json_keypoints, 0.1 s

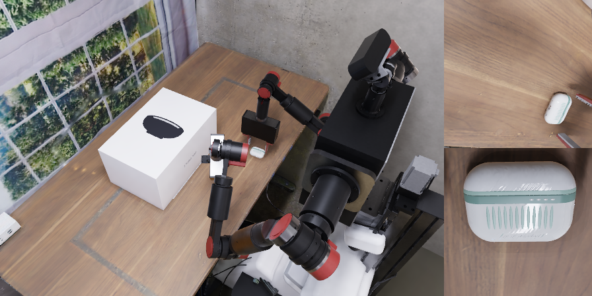R 354 -151 51, 1 0 -100, -100 -9 -1, 70. L 399 82 166, 25 -44 -86, 43 -75 50, 70. Camera -28 759 1190, 34 -55 -76, -85 -52 0
{"right": {"points": [352.5, -151.4, 171.2, 398.7, -147.2, 51.7, 309.0, -155.3, 50.7]}, "left": {"points": [368.9, 134.3, 269.3, 418.7, 48.3, 188.3, 379.6, 115.6, 143.0]}}

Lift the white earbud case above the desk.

{"right": {"points": [350.5, -147.7, 167.2, 396.8, -143.9, 47.8, 307.1, -152.0, 46.7]}, "left": {"points": [369.0, 134.4, 269.4, 418.9, 48.5, 188.5, 379.8, 115.7, 143.1]}}
